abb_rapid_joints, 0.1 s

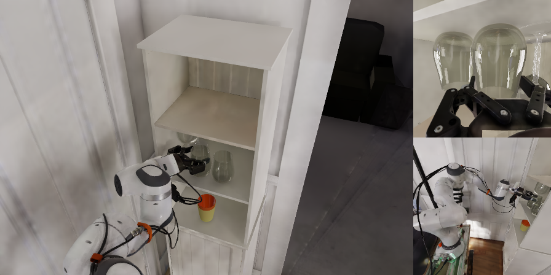R joints -78 -61 92 -118 -29 151 102, 665 163 343, 71 -67 -21, 68 73 0, 86. Camera -246 73 1124, 79 6 -61, 8 -100 0
MoveAbsJ [-78.4,-60.8,91.7,-118.2,-29.4,150.6,102.1], vmax, fine, tool0;
g_MoveTo 85.7;

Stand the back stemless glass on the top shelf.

MoveAbsJ [-78.4,-60.9,91.6,-118.2,-29.5,151.2,102.0], vmax, fine, tool0;
g_MoveTo 45.0;
